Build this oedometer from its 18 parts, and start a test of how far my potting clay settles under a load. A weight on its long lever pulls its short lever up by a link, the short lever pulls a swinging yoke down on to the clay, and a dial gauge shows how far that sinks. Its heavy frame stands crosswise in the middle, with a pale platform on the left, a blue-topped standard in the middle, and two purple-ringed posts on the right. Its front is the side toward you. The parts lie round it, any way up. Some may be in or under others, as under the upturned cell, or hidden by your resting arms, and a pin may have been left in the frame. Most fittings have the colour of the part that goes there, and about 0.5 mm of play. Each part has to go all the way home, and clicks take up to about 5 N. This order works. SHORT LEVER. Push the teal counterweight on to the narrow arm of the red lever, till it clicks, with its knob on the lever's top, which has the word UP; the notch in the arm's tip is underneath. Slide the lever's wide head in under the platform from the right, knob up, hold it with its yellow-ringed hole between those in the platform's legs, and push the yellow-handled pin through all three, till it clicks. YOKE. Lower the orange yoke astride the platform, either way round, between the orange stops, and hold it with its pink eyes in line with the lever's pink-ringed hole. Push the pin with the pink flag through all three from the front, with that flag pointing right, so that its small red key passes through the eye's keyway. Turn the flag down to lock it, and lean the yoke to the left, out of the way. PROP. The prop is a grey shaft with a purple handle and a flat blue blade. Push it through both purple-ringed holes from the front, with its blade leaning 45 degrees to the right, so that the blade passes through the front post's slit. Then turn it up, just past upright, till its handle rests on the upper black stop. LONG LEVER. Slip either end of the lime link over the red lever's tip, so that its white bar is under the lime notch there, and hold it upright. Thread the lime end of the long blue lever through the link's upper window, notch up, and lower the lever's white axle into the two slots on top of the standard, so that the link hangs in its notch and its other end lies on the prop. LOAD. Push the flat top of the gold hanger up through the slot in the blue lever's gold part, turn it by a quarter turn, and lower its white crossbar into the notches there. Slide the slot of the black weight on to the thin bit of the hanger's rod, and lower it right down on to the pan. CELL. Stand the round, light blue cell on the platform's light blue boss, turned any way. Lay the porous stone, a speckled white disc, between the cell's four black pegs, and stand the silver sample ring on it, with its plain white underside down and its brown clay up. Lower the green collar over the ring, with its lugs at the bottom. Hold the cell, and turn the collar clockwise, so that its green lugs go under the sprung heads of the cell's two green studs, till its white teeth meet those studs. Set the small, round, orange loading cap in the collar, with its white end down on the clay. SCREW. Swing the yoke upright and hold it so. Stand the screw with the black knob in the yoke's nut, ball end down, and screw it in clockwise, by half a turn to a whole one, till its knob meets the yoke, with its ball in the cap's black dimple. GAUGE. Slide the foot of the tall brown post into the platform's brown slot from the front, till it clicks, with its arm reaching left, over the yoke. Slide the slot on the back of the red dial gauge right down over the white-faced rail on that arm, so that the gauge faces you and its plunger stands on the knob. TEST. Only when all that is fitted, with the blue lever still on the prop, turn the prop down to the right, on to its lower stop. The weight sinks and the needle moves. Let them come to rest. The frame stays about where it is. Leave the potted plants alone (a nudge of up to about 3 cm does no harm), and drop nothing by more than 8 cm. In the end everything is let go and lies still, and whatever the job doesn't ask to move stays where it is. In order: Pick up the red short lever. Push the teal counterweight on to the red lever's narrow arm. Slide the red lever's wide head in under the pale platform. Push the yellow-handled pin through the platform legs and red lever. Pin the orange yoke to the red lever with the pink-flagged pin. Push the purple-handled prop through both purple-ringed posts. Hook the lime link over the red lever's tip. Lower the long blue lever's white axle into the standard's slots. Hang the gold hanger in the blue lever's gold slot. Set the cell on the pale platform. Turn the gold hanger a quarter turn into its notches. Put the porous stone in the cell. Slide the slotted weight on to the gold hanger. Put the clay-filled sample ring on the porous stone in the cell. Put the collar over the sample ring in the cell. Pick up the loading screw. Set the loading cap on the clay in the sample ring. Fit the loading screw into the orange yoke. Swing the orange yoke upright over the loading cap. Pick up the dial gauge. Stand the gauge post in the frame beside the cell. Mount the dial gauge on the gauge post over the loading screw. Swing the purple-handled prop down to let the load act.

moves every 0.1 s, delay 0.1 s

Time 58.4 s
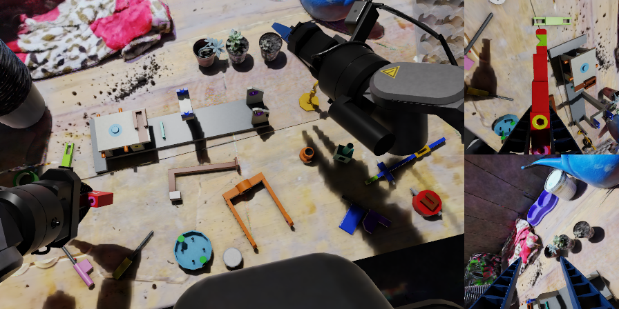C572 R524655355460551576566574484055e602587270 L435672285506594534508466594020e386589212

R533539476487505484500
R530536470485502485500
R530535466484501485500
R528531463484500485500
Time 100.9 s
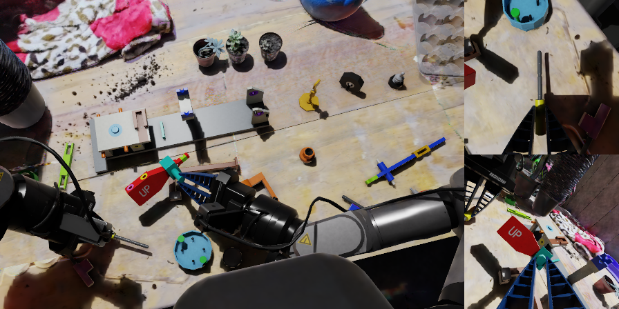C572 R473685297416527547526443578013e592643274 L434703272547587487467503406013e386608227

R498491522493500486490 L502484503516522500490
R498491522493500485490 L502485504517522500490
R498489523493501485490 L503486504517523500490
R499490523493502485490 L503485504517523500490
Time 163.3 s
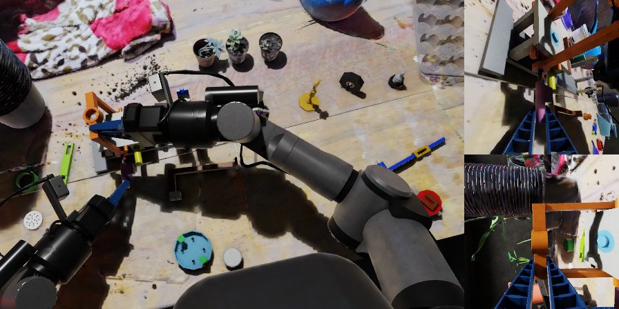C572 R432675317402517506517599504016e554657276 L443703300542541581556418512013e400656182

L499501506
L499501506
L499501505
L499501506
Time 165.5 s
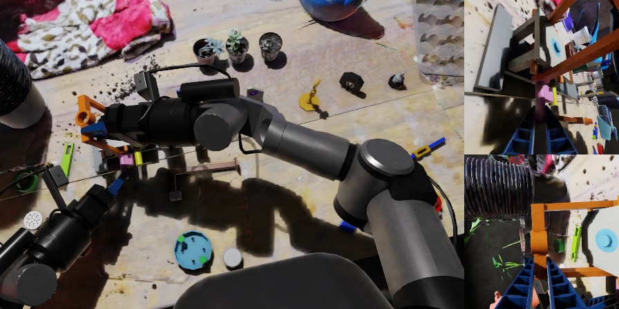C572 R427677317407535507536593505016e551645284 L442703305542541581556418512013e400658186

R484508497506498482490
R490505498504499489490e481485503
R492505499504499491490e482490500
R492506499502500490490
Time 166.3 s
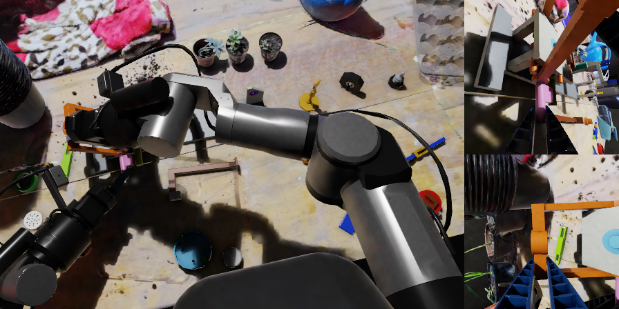C572 R419682315422562510563577512016e535629287 L442703305542541581556418512013e400658186

R495505500502500493490
R494505500502500494490
R495504500502500494490
R496503500501500495490
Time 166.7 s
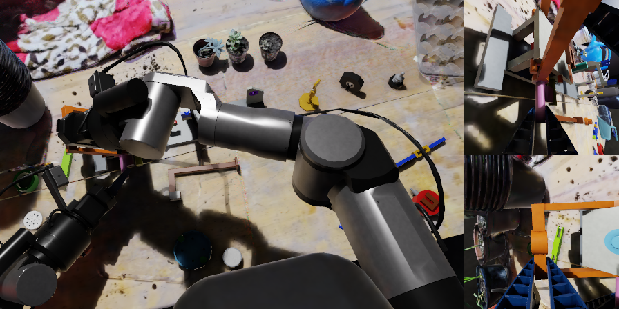C572 R418683314428569511570570514016e530626286 L442703305542541581556418512013e400658186

R498501501
hold
hold
hold
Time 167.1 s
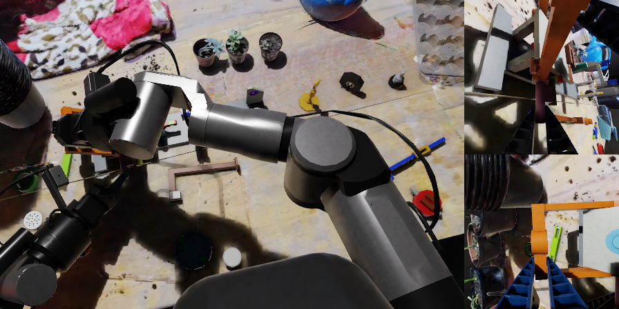C572 R417684314431571512572568514016e527625285 L442703305542541581556418512013e400658186

R499500501500500500514
R499500501500500500513
R500499501501500500511
R501500502
R501501502
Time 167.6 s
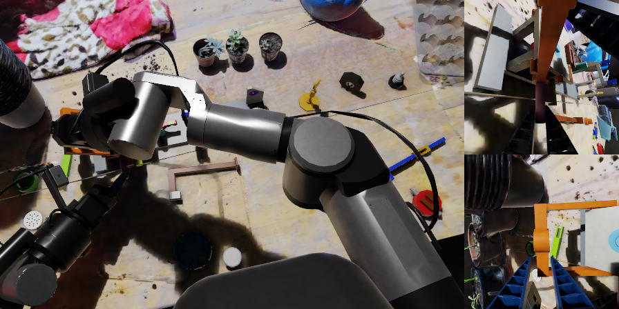C572 R416684314430571512572568515027e526625284 L442703305542541581556418512013e400658186

R501501501
hold
R510492498
R519482497
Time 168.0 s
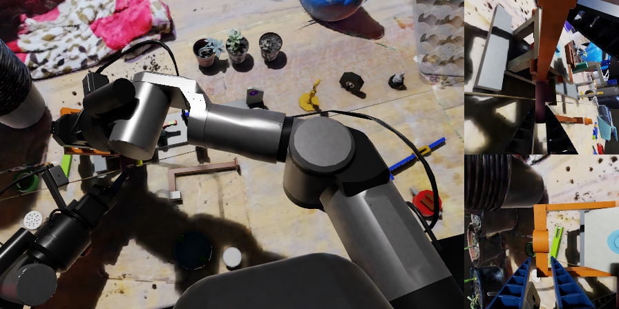C572 R417683314431571512572568515028e528624285 L442703305542541581556418512013e400658186

R534486495500497497500
R544495492500494493500
R552504491500492490500 L501501499499501507490
R532504494500494494500 L500500500498500510490
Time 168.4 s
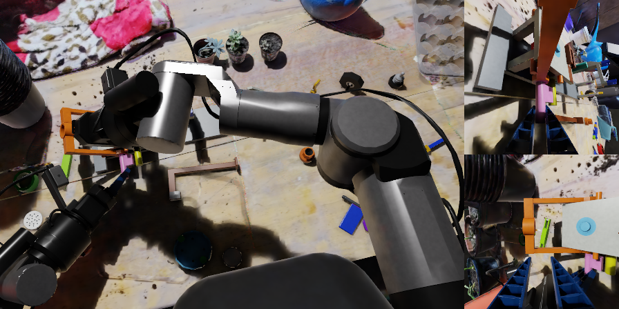C572 R431679311435575508575563519028e540620290 L442703305541542581557419513013e400658186

R534506495500494493500 L500500499498501517490
R547509490499492490500 L500500499497500521490
R557510492500491489500e533502503 L500500498496500523490
R557511490500491489500e532504501 L500499499496500523490
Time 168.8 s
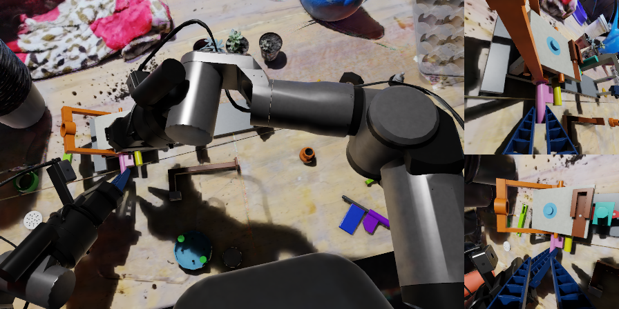C572 R449682309444583501580553528028e550618292 L441704305529555579576437516012e403662188

R555509489499491489500 L500499500496500523490
R555508489499490489500 L500500500496500523490
R555508490500491489500 L500500500495500523490
R557510490500491488500 L500500499495500523490
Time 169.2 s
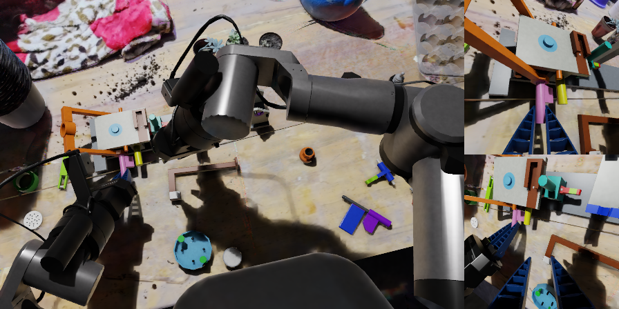C572 R471685305458591495582540540028e562618292 L441704305508566574592467520012e408668194

R557511490500490488500e527502495 L500499499496500523490
R557510490500491489500e526503494 L500500499495501523490
R555509489500491489500 L500500500495501523490
R556509489500491489500 L500500500496500523490
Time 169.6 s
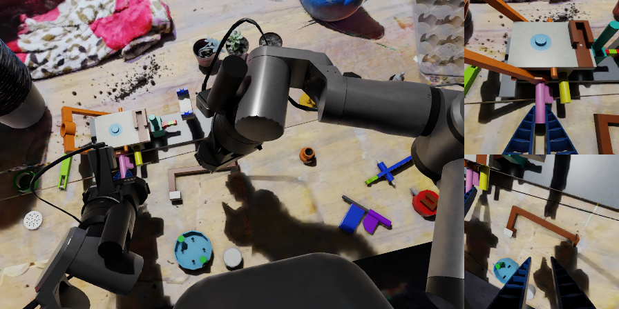C572 R495689301475596491582526552028e573617291 L440704305485570569598500521012e413671207

R557510489499490489500 L500500499496500524490
R558510489499491488500 L500500499495500524490
R557510489500491488500 L500500499495500524490
R557510489500490488500e523503489 L500499499495500523490
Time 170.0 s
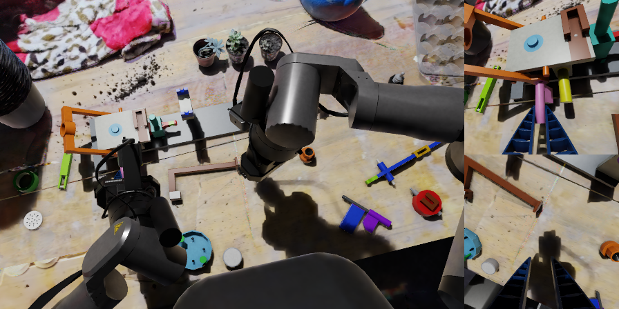C572 R517693298492599488576513563028e583614288 L439704305461566565592535520012e420673218

R558510489500490488500e523504488 L500499499495500523490e528507514
R551509489500492490500 L500500500497500514490e524509500
R548508490500493490500 L501501499499500504490
R542507491499493491500 L500501498
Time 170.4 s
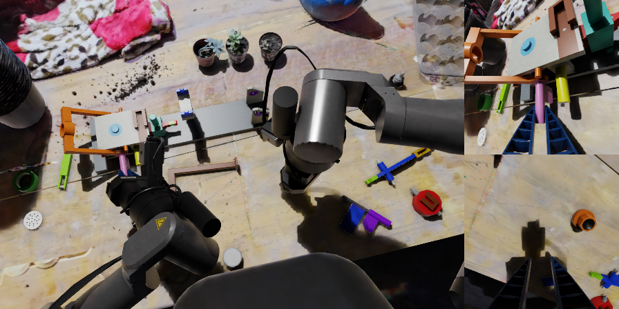C572 R539696294509599490568501573028e591614283 L439704305446558561580557517012e429675224

R538506492499494492500
R532506493500495493500 Le511507488
R527505494500496494500 Le513509486
R525504494499496495500 L500501498
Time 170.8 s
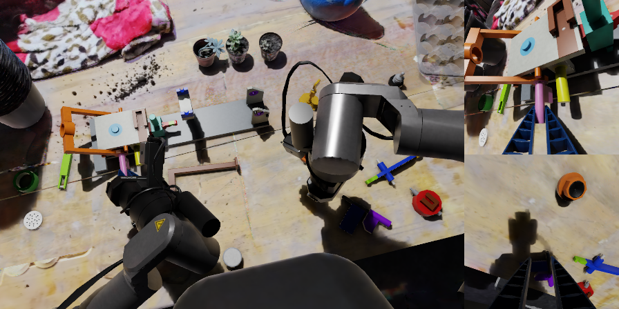C572 R553699292520597491562494578028e597613280 L439704305446558561580558516012e430677222

R525504494500496495500
R516503496500497497500
R506501497 Le508504493
Le508504493
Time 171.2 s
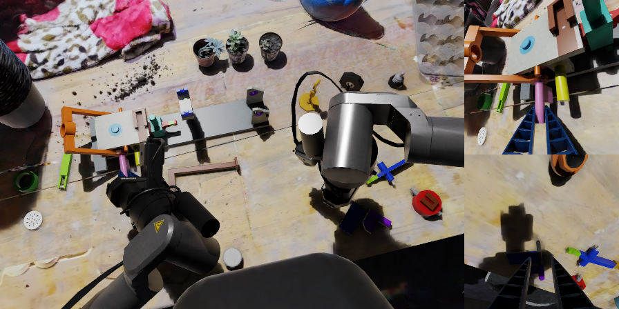C572 R561700291526596492557492581028e599612278 L439704304446558561580557516012e432677220

hold
hold
hold
R501508498500499499500
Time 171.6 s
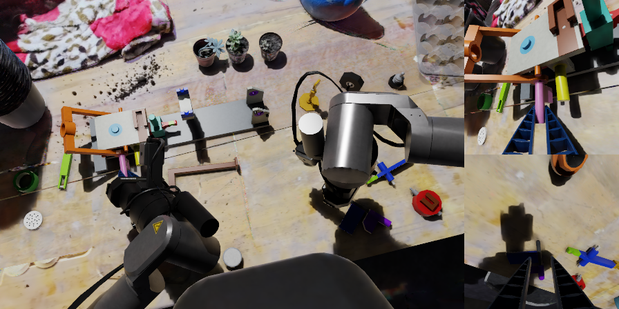C572 R561700291526596492557492581028e599613278 L439704304446558561580557517012e433678219

R501514497499498499500
R500516495499497500500
R500510498
R500508498
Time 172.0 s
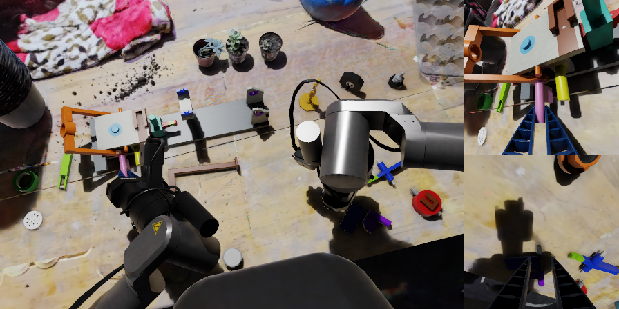C572 R561704290527596492555491583028e599615278 L439704304446558561580557517012e433678219

R500508499
R501508499
R501508499
R501507499
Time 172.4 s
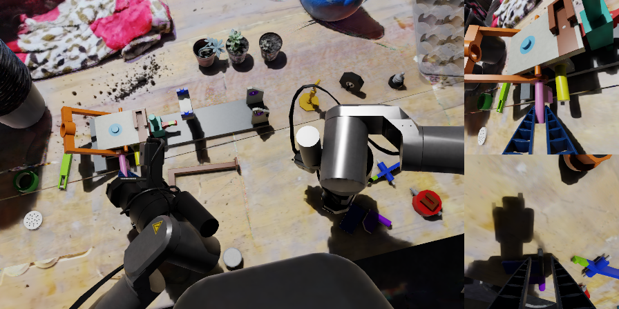C572 R562707290527596493555491583028e599616278 L439704304446558561580557517012e433678219

R501507499
R501506500
R500504500499500500472
R500502500499500500472
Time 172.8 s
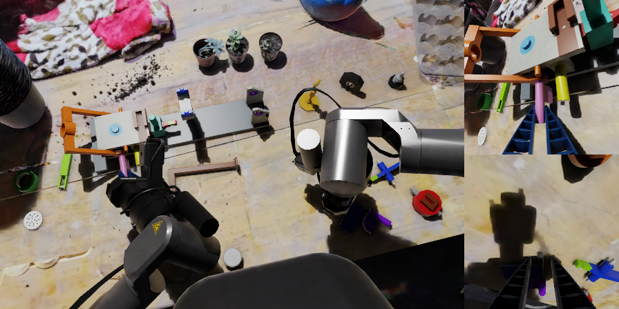C572 R562709289527596492555491583022e599617278 L439704304446558561580557517012e433678219

R499501500500500500485
R499500500500500500494
R500500500500499500494
R499501500500499500494
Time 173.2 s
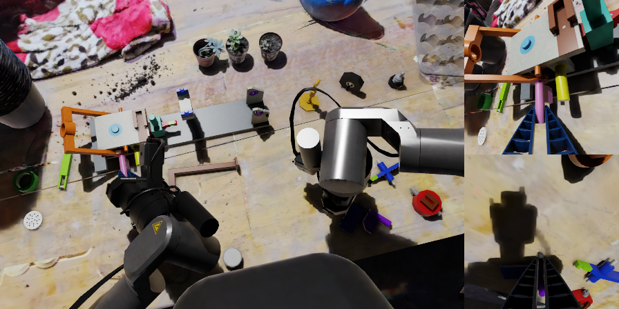C572 R562709289527596492555492583007e599617278 L439704304446558561580557517012e433678219

hold
hold
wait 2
L500500500500500500514
L500500500500500500511
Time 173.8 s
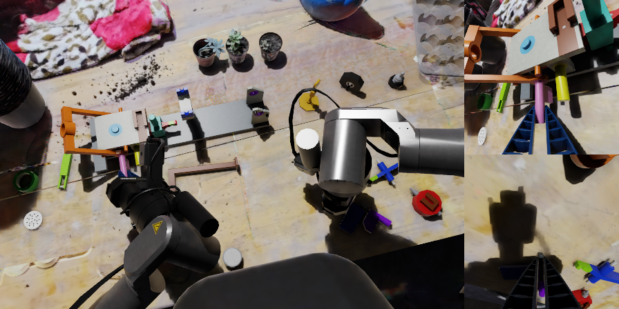C572 R562710289527596492554492584007e599617278 L439704304446558561580557517013e433678219

L500500500500500500509
hold
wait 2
L507494493
L513487486
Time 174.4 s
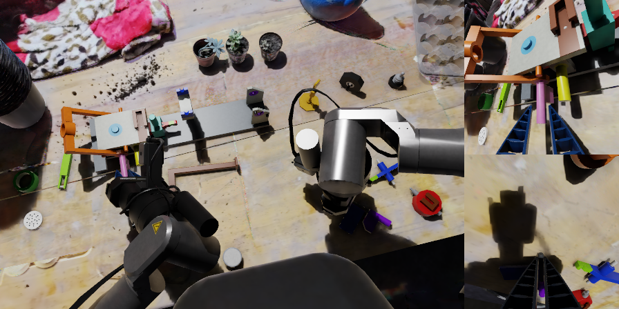C572 R562710289527596492554492584007e599617278 L439703304446558561580557517023e434678219

L524480499500506496500
L531476513501511493500e516502505
R499486500 L535474524502513490500e517500510
R498473501500500501494 L537478525501514488500
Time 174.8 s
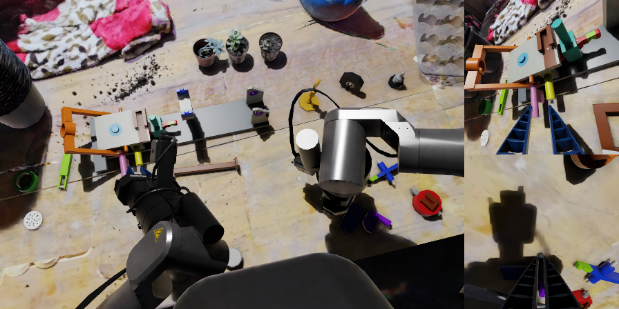C572 R562709289527596491554492584007e599617278 L449696305456561566585552508023e438679221

R486467510502498508494 L539478525499515487496
R473469516503496515494 L543478523498516485500
R465470519504495518494 L544478517496515483500
R463470519504494519494 L544479511493514482500e500485532
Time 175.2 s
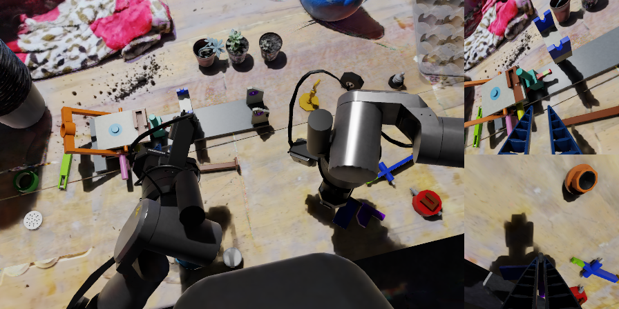C572 R554698292513599493552499586007e602611276 L466688314485569571593534486020e442676229

R462470519503494520494 L541479503490511481500e498482534
R462470520503495520494 L534478498489509482500
R463470521504495520494 L532478492487505481500
R463470520504495520494 L526478488485503482500e466464536
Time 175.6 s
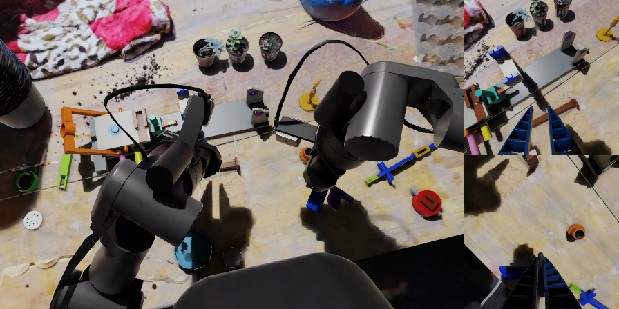C572 R537686298484599496541511590007e604607274 L484681314518579559595502469019e441669241

R465473518503496518494 L520476486485501484500e475467528
R467474517502496517494e500508501 L520475484484498483500
R470477515502496516494e499510502 L517475485485496485500
R472480514502496515494 L517476484485495485500e494484512
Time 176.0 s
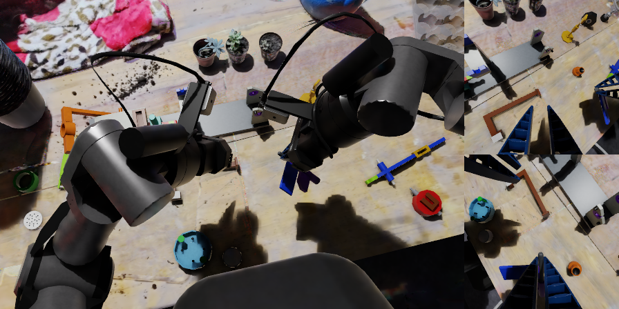C572 R522676305458591497531517594007e605607273 L494672306539583540592470473019e432658251

R478484511501497512494 L514478486487495487500e493487509
R481485509501498510494 L511481489489494488500
R483486508501498509494 L509485491491495490500
R482487508501497509494 L509489492492496492500e491493502
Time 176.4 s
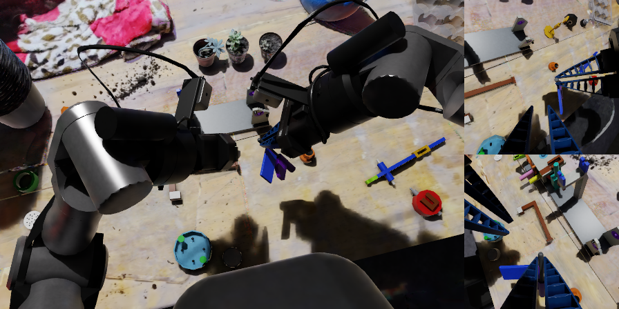C572 R513669309444582496523521595007e604610274 L500663301552581529585450487019e431654254

R490492505501498505494 L508491492492496492500e485491502
R498497502 L506492493493496493500
L504496496496498496500
L501498499e496497501
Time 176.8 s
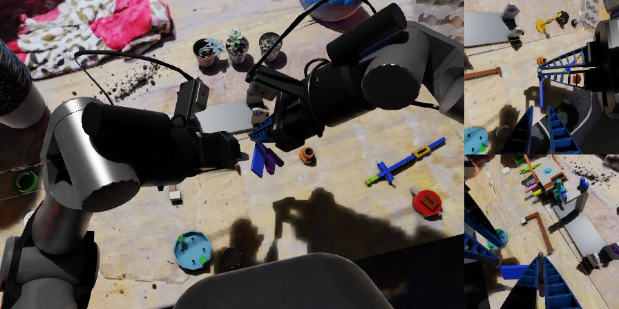C572 R509667310439579495520521596007e603611275 L503660298559577524580440497019e428653254

Le495496501
hold
hold
hold
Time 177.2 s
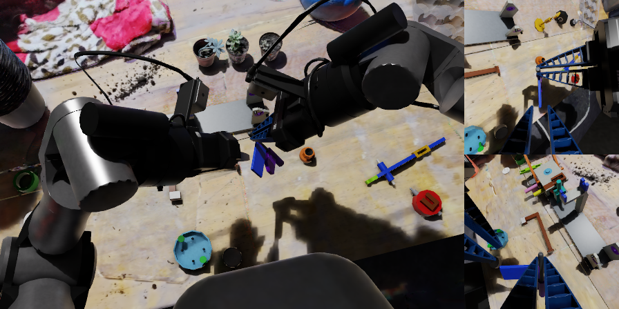C572 R509666310439579495520521596007e603611275 L503659297560577523579439497019e428653254

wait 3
L506508502499499500500
L513516504
L515519503499499500500e494499498
L512517502e488494499
L506514502499499501500
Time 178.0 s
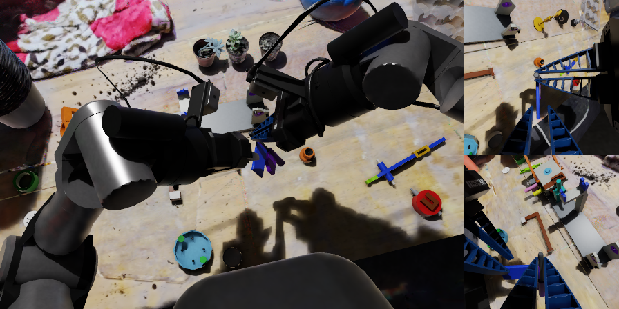C572 R509666310439579495520521596007e603611275 L508665299560577523579439499019e427653254

L506510502
L506508503
L506507501e495496501
L506507501e494495501
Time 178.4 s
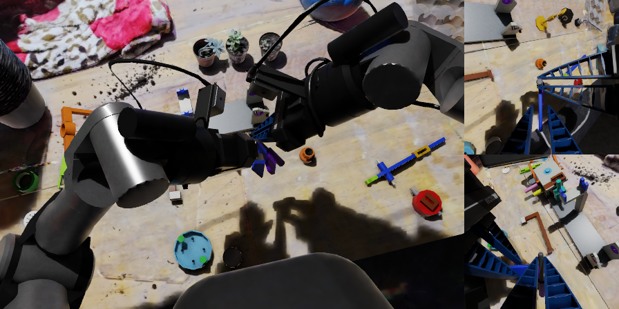C572 R509666310439579495520521596007e603611275 L510669300559577523579439500019e426652254

L503506502
L504506501
L504505502
L503503500500500500481
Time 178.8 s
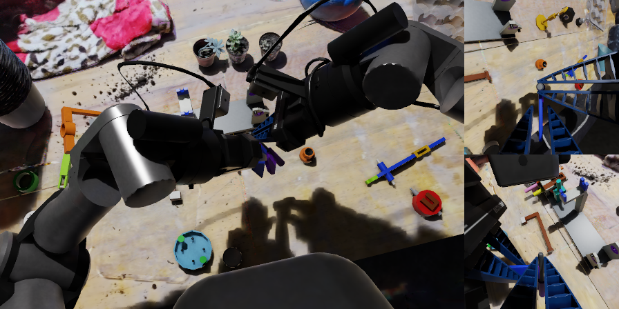C572 R509666310439579495520521596007e603611275 L512671301559577523579439500019e425651254

L501502500500500500481
L501501500500500500493
hold
hold
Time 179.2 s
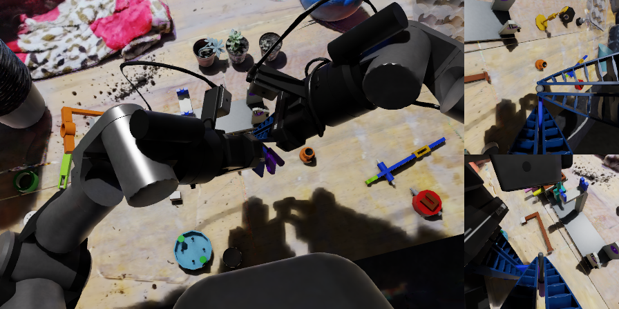C572 R509666310439579495520521596007e603611275 L512671301559577523579439500005e426652254

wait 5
R499500500500500501514
R499500500500500501510
R500500500500500500507
hold
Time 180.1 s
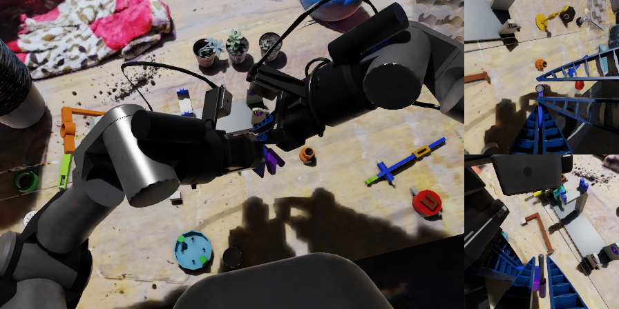C572 R509666310438579495520521596016e604611275 L513672301559577523579439501005e426652254

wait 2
R507491500
R514483501
R517477503
R518477503
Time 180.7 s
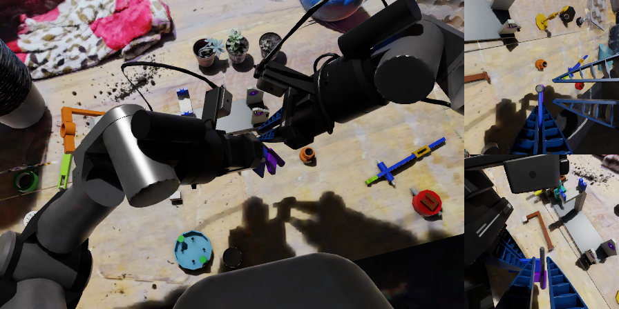C572 R513662310439579495519522596016e605609273 L513672301559577523579439501005e426652254

R510486503
R503495503
hold
hold
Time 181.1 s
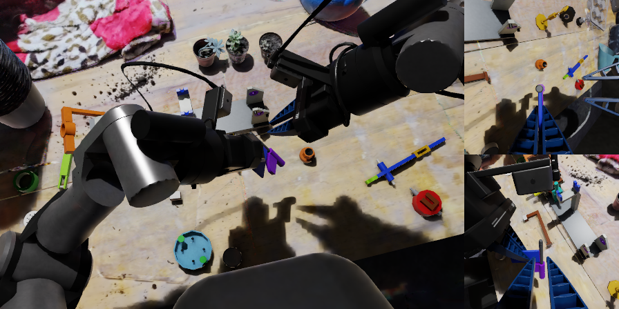C572 R516658311439579495520521596016e607607271 L513672301559577523579439501005e426651254

R510505508501505495512 L500491500495497502497
R520511517502510491512 L500482500489494504497
R526515521504512489507 L501476501486494505497
R528516522504513488500 L500477501485493505497e507459523
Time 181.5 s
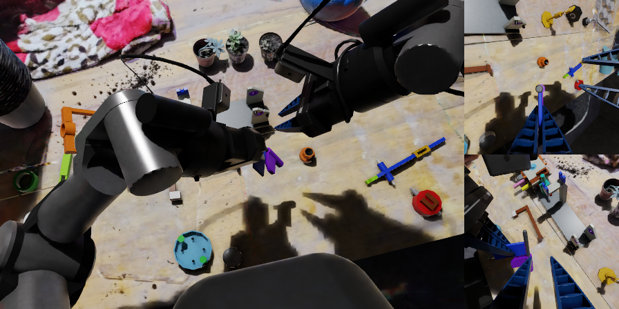C572 R521661316445584503531517594027e607606271 L512668300555582518581443512005e429646259

R533519526507515487500 L499480501484492506497e504456520
R538522530509517486500 L494484502484492507497
R541523529511519487500 L493490501484492507497
R541522529513519488500 L494493500484492506497
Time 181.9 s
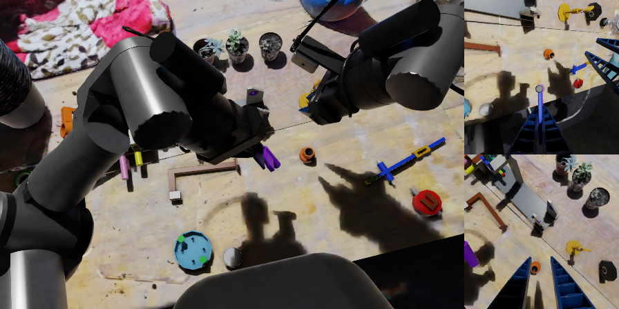C572 R536669328465591525555498584027e608604269 L510661300547588503583455534005e432632266

R540518525515518490500e509505490 L496496500487494504497e503473507
R538516523517517492500e509508489 L497499500490495503497e498474505
R532510518519515496500 L492501503491495505497
R527506514521514498500 L494500502491495504497
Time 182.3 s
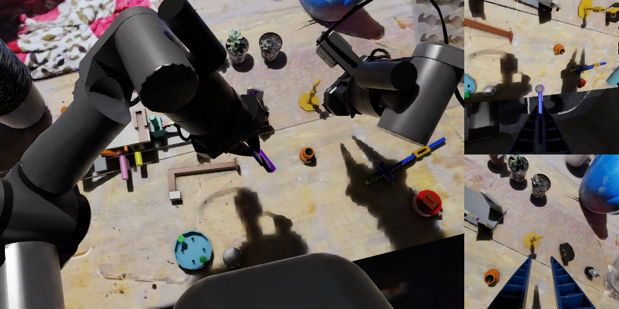C572 R552674341487583554573471562027e611605266 L508659300542590490581467548005e434623269

R520502507521511501500 L498500500494497502497
R514500500519508503500 Le496485501
R507496493519505505500 Le493483500
R502495488519503506500 L497500502
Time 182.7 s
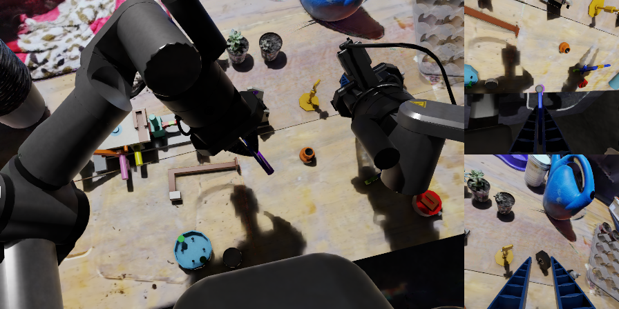C572 R559672346495560580583459537027e615607260 L508659300541590485580472553005e435619269

R497495481517500507500
R494494478517499507500
R490494473516498508500 Le496490499
R485496469515496510500 Le495488499
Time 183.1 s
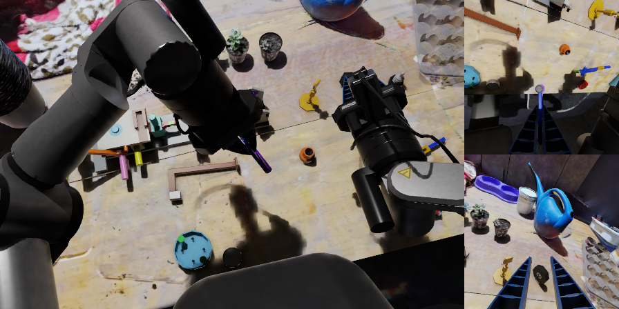C572 R557665340490533594588459524027e618611256 L508659300540590485580473553005e434617269

R482496463514494510500 L497500501
R480497459514493509500
R476501454512490509500
R473504450510489509500
